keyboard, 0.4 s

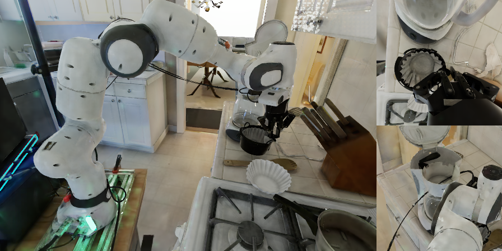R 348 388 652, 18 98 8, 98 -18 2, 23. Camera 492, 1 48 88, 100 -1 0

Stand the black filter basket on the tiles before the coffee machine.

> f9 w1 x23
